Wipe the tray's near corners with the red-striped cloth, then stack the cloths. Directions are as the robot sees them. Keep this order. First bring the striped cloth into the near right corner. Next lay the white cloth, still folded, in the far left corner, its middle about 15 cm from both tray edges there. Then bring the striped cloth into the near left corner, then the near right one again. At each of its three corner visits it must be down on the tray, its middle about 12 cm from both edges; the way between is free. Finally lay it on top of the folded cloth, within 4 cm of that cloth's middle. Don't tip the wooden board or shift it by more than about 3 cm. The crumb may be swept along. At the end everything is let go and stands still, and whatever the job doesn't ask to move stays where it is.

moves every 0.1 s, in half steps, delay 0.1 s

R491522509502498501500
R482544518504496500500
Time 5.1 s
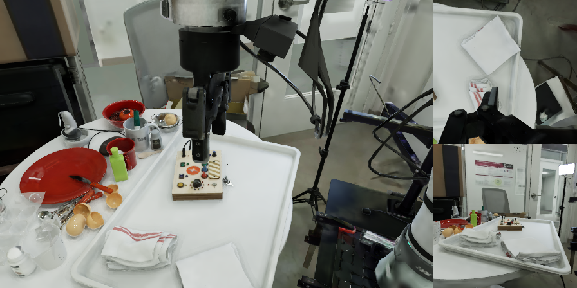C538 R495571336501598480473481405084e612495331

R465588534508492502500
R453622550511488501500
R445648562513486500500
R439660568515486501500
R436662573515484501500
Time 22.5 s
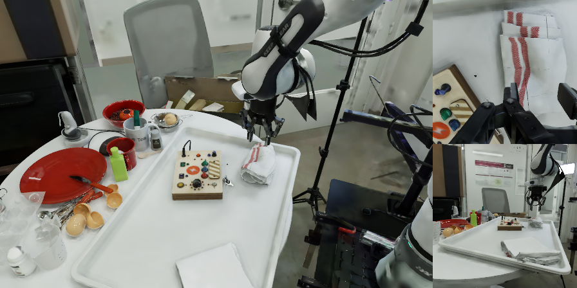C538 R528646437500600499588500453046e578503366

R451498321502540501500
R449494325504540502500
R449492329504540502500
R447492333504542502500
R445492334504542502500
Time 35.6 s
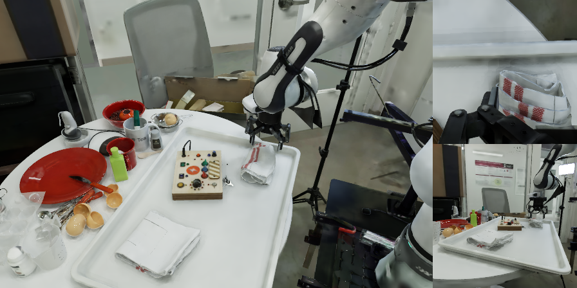C538 R538667455499600498593500464084e582517389

R478544496
R486530502
R492520507
R495514511
R495514511
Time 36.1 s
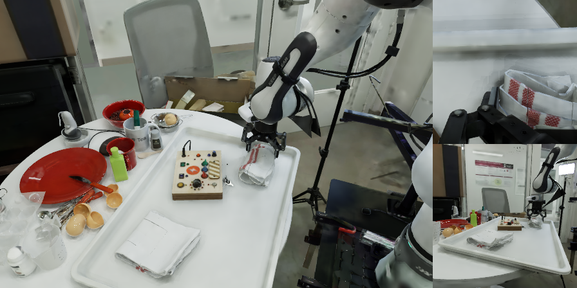C538 R536672453500600499593500464084e579520391

R495514511
R494514508
R494512508
R495508506
R497506505
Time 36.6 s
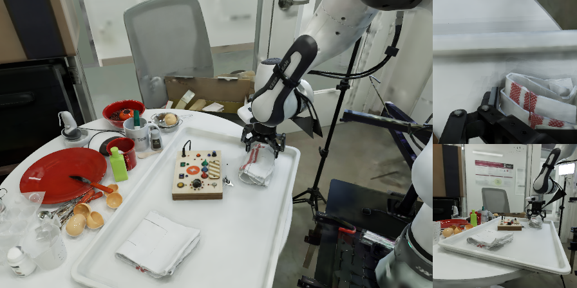C538 R535673454500600500593500463084e579521392

R498504504
R497504501
R498504499
R500504500
hold
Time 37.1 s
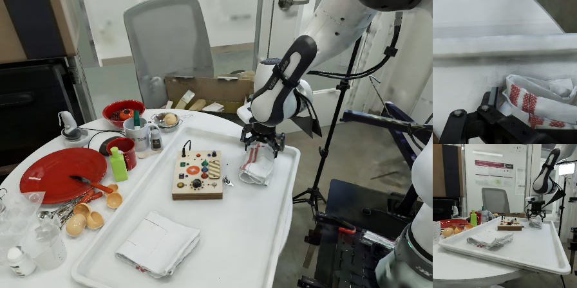C538 R535673454500600501593500463084e579521392

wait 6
R500504500499500502460
R500504500499500502460
R499504497497500501460
R501510494497500501460
R498518490497500501460
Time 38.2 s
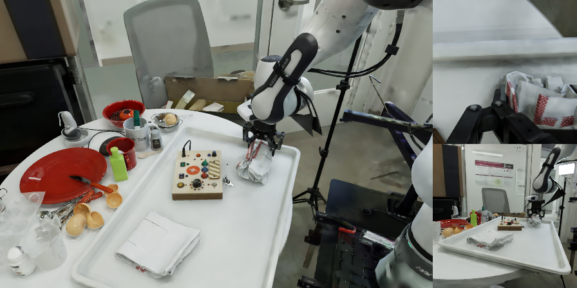C538 R535671456500600502593500463064e579520391

R499518488497498501460
R499518488497498501460
R499518488497500501460
R499518488
R499518488
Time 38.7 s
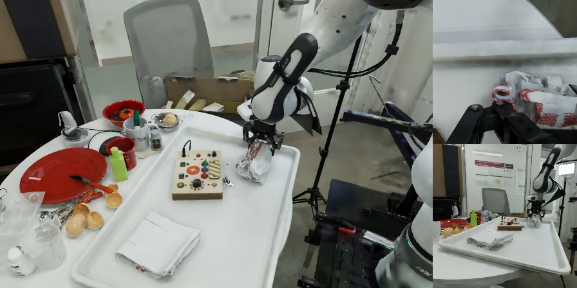C538 R535671456500600502593500463063e579520391

R499518488
R499518488
R499518488
R499518488
R499518488
R499518488
R499518488
R499518488
R499518488
R499518488
R499518488
R499518488
R499518488
R499518488
R499518488
R499518488
R499518488
R515514474497490501490
R532508458496482500490
R528506422496480500490
R525504387496482500490
R505504346494488499490
R486506314492492498490
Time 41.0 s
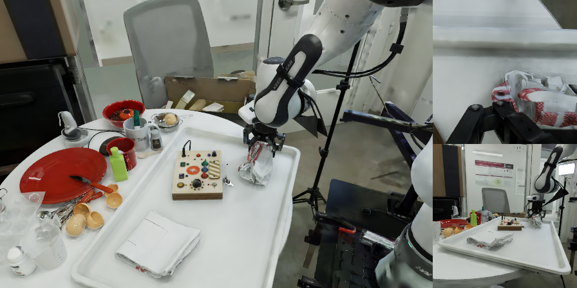C538 R535671452499600503595502470063e579519390

R470506297493496496490
R462506291493498496490
R460506294493500496490
R465506301495502497490
R470506310496502496490
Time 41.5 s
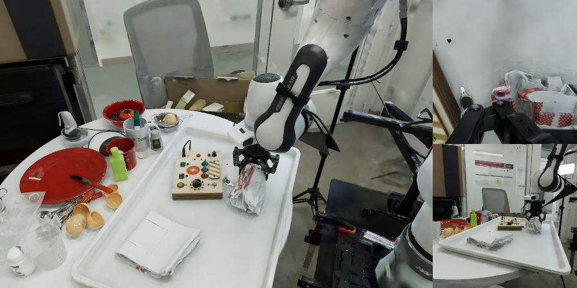C538 R524671422498600502596502473063e574513380

R472506314
R472506318
R473504321
R471504325
R472504327
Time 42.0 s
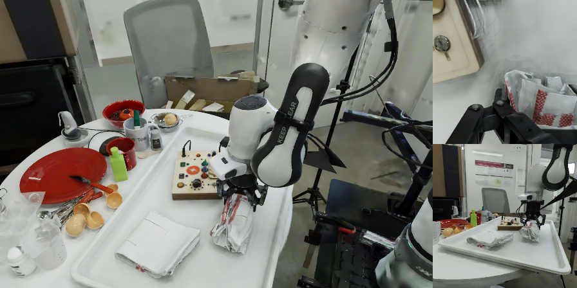C538 R512671392498600501596502473063e565510368

R473504335
R475504344
R485504374
R495504403
R507504445
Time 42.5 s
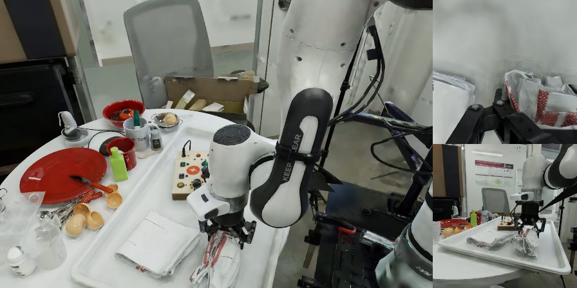C538 R502671363499600500596501473062e558509356

R516504477
R521504495
R521502499
R521502499
R521502499
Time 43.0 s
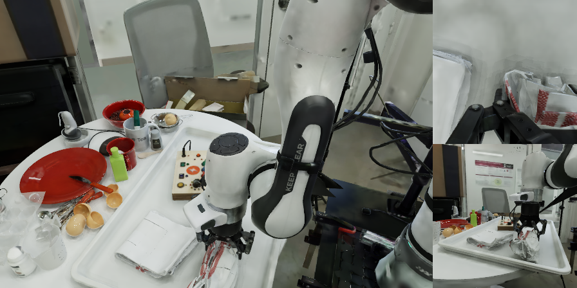C538 R501671358499600500596501473062e556509354

R521502499
R521502499
R521502499
R521502499
R521502499
R521502499
R521502499
R521502499
R521502499
R530502524
R541502552
R563502598
R581502641
R594502670
R599502677
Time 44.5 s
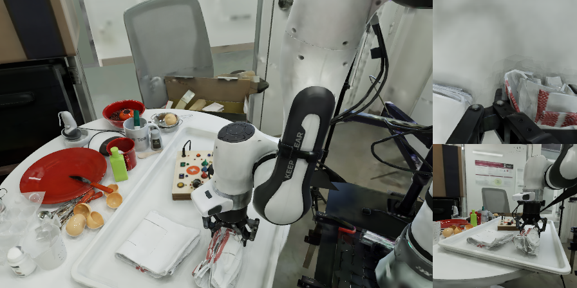C538 R506671371499600500595501470062e560509358

R599502673
R595504664499494497460
R585504661497492496460
R579504660497492496460
R567504661496492498490
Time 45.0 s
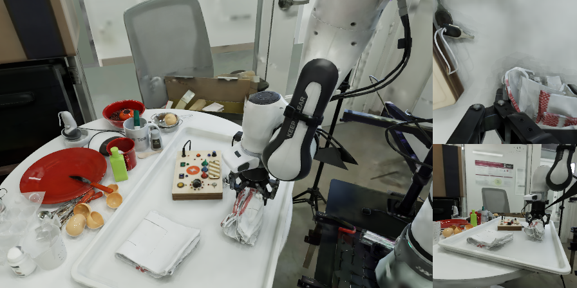C538 R523671404499600502595501469061e570509372

R557504663496494498490
R547504657496494498490
R535504654496494500490
R526504649496494500490
R520504648495496502490
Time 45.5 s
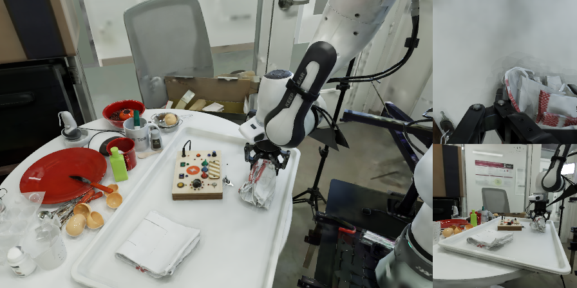C538 R535671434500600503595500470061e579513383

R512504624493496501490
R504504603493496501490
R496504563495496502490
R489504530494496504490
R488504510494496504490
